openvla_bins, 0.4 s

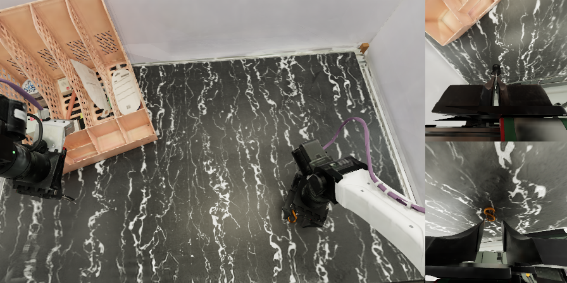R 220 196 709, 2 43 90, 90 38 -20, 42. L -334 108 587, 2 27 96, 99 12 -6, 1. Camera 750, 0 -38 -92

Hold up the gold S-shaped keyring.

128 130 131 126 128 128 117 128 128 128 128 128 128 0
